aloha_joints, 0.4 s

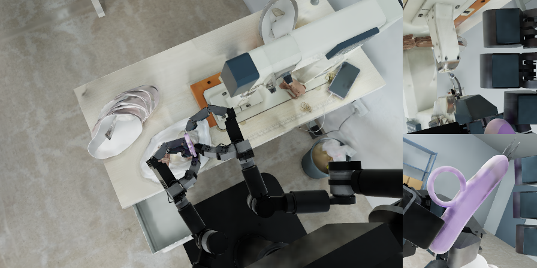R joints 117 -100 -140 -61 85 -70 -11, 391 78 343, 11 99 -10, -92 14 36, 51, tips -112 -63 132, -116 -121 136, -90 -138 134, -67 -156 126. L joints -67 -94 -66 100 133 -54 -8, 385 85 254, 18 -98 -3, 92 18 -36, 9, tips -112 70 127, -101 102 120, -63 101 115, -41 119 108. Camera 164 165 1211, 26 -12 -96, -43 -90 0
[-1.167, -1.647, -1.145, 1.753, 2.328, -0.941, -0.146, 0.08, -0.112, 0.070, 0.127, -0.101, 0.102, 0.120, -0.063, 0.101, 0.115, -0.041, 0.119, 0.108, 2.046, -1.750, -2.444, -1.064, 1.483, -1.223, -0.189, 0.44, -0.112, -0.063, 0.132, -0.116, -0.121, 0.136, -0.090, -0.138, 0.134, -0.067, -0.156, 0.126]

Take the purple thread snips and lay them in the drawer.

[-1.167, -1.647, -1.145, 1.753, 2.328, -0.941, -0.146, 0.07, -0.113, 0.070, 0.127, -0.101, 0.102, 0.120, -0.063, 0.101, 0.115, -0.041, 0.119, 0.108, 1.994, -1.559, -2.501, -1.371, 1.396, -1.194, -0.358, 0.55, -0.112, -0.060, 0.134, -0.124, -0.130, 0.137, -0.098, -0.149, 0.136, -0.074, -0.167, 0.128]
